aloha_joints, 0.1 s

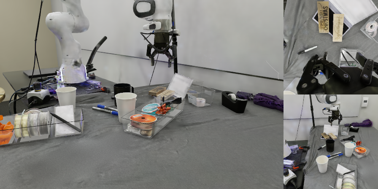R joints 15 12 13 -127 -5 138 100, 484 264 187, 0 0 -100, 93 37 0, 84. Camera 1236 -448 353, -75 59 -29, 62 79 0
[0.267, 0.214, 0.235, -2.208, -0.093, 2.414, 1.737, 1.00]

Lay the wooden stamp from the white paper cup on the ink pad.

[0.266, 0.209, 0.236, -2.213, -0.092, 2.414, 1.737, 1.00]
